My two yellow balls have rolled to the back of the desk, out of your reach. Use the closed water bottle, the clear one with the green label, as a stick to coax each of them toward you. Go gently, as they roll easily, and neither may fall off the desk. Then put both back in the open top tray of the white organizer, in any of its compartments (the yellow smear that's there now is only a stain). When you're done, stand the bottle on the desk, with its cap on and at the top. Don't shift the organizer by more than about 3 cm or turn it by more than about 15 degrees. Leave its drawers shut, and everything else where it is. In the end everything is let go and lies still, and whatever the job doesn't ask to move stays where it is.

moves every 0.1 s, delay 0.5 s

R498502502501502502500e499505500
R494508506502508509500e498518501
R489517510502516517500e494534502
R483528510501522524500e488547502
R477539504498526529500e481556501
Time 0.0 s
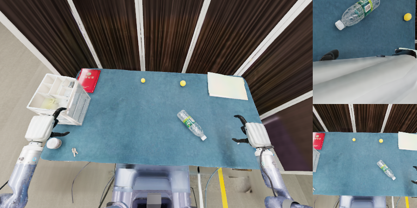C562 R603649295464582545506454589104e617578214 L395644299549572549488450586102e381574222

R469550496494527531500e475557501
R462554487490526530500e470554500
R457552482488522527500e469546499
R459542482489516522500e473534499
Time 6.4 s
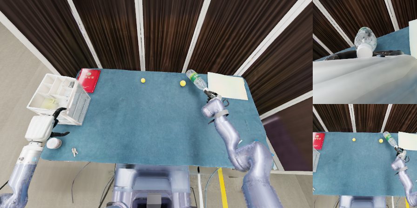C562 R586667362466520592583553519029e574607257 L395644299549572549488450586102e381574222

R495527498
R491518498
R489509497
R487506495500498499490
R490504499500494499490
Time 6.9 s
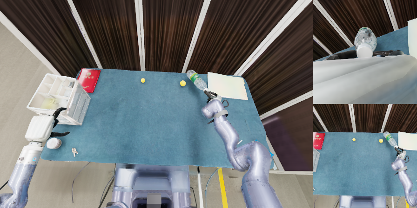C562 R587670362467519592583553519029e573607258 L395644299549572549488450586102e381574222

R496505501500491500490
R498504504502488501490
R498505505503487501490
R494507501503489502490
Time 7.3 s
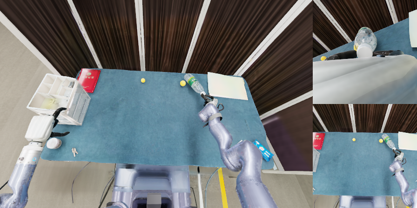C562 R583677361466519592583553520029e569609258 L395644299549572549488450586102e381574222

R491507498503492502490
R487508497502492502490
R485509496502492502490e503501498
R486506496501493502490
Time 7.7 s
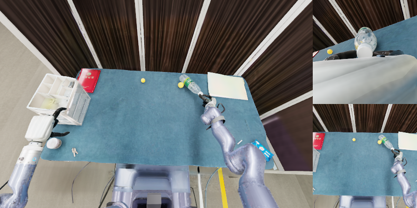C562 R581679362452518586579552533029e572611255 L395644299549572549488450586102e381574222

R487504496500491500490
R487500497501492500490
R486500497501492500490
R485501497500491500490
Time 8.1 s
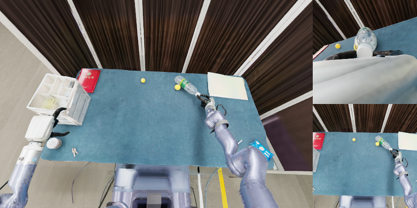C562 R576681362442513580572553544029e574612253 L395644299549572549488450586102e381574222

R486500497500491501490
R488499496500491501490
R488499496500491500490
R490500495500492500490
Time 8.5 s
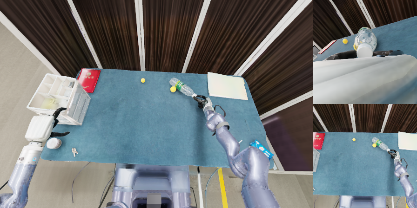C562 R571683360433512573567553553029e576612253 L395644299549572549488450586102e381574222

R490500494500491500490
R491499493500491500490
R491499492500491500490
R490500491500491500490
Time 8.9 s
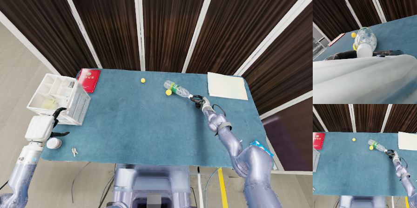C562 R565683359423512563559553562029e578610253 L395644299549572549488450586102e381574222

R489499491500490500490
R491499490500491500490
R492500490501491499490
R491500488501491500490
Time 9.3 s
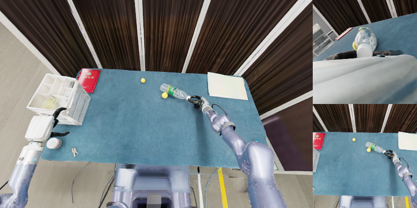C562 R561683356416512553551553568029e580607255 L395644299549572549488450586102e381574222

R492501486500491499490
R493500483500493499490
R493500481500494500490
R495500479
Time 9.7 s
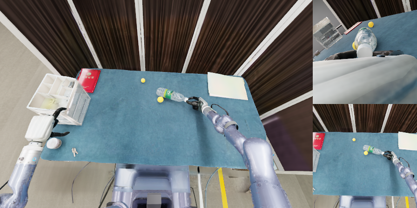C562 R557683352410511542541553574029e582603256 L395644299549572549488450586102e381574222

R496500477500498500490
R496499475
R498500475
R497501474
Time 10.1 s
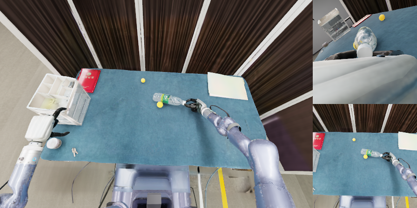C562 R553683346406512531532552579029e586603254 L395644299549572549488450586102e381574222

R496501473
R496501472e509510471
R496501472e508508472
R496502472500497498490
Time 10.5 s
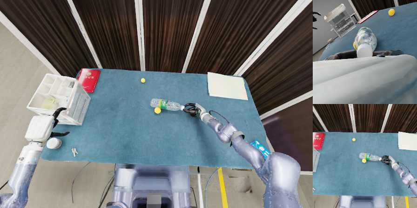C562 R550683336405512527530552580029e594606244 L395644299549572549488450586102e381574222

R497501478
R498501482e500509478
R499501490e498508484
R499501492499502502490
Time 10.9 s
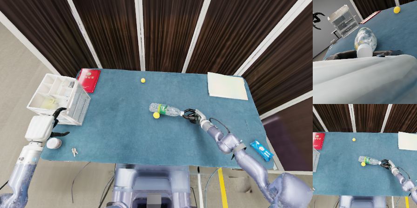C562 R548682325405511529530553579029e598611231 L395644299549572549488450586102e381574222

R499500491
R498501491
R498501492
R498500492
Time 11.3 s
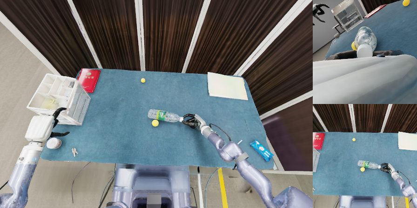C562 R546683317404513526529552580029e600614223 L395644299549572549488450586102e381574222

R498500492
R498501493
R498501496
R499500498
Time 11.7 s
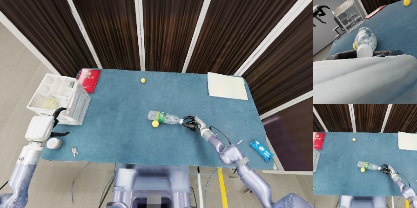C562 R546683314404512527529553580029e599615219 L395644299549572549488450586102e381574222

hold
hold
hold
hold
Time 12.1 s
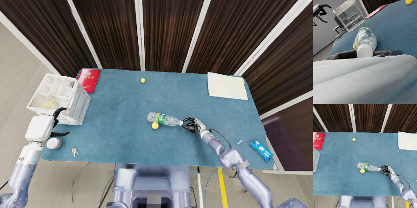C562 R545683311404512527529553580029e599616216 L395644299549572549488450586102e381574222

R500489509500499496490
R500478519500498492490
R498467523502496487490
R496466520501494485490
R493465518501493483490
R492466518501494482490
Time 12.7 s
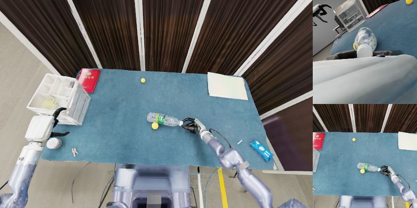C562 R545683311404512527529553580029e599616215 L395644299549572549488450586102e381574222

R487467517502494483490
R486469516502493483490
R483471515501493483490
R481472515501494483490
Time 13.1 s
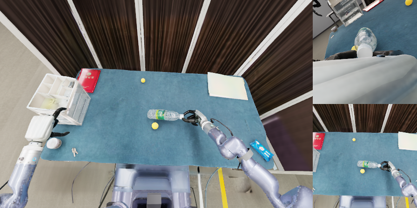C562 R544672318406527522533547582029e602610225 L395644299549572549488450586102e381574222

R478473514502494483490
R478475514502494482490
R477477513501494482490
R475479511501494483490
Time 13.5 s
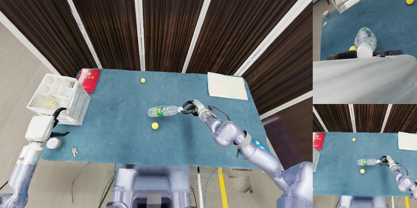C562 R540658325416553513537536586029e600598243 L395644299549572549488450586102e381574222

R473481510501494483490
R472483509501494483490
R469486508501493483490
R468488507501494483490
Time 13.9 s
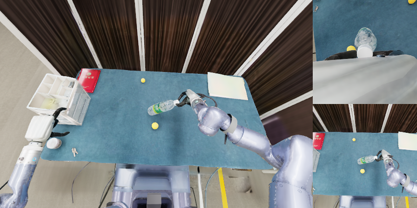C562 R532648331431572507537526589029e588587259 L395644299549572549488450586102e381574222

R467491505501494483490
R466494503501494483490
R465497502501494483490
R464499501501493483490
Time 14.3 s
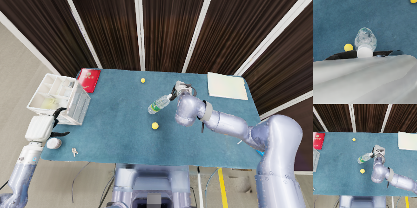C562 R522641336451587503534516593029e570578270 L395644299549572549488450586102e381574222

R467503500501494486490
R471506500501495488490
R482509500501497492490
R488511499501498496490
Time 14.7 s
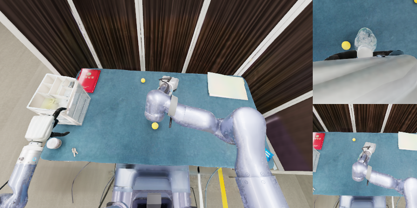C562 R510637338474597500529508595029e548574272 L395644299549572549488450586102e381574222

R497510500
R498508500
R500503501501500500536
R500501501500500500536
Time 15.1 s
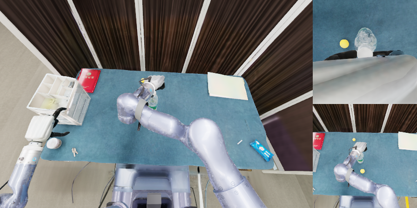C562 R499638339493600499523503597029e528575267 L395644299549572549488450586102e381574222

R500500501500500500525
R500500500500500500506
hold
hold
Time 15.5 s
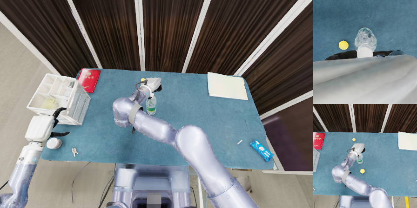C562 R496643338496600499522501598029e522578264 L395644299549572549488450586102e381574222

hold
R500482500
R500464500
R500471502
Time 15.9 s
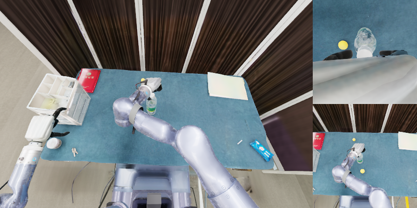C562 R497643339497600500522501598053e522578264 L395644299549572549488450586102e381574222

R499490501
R499501498
hold
hold
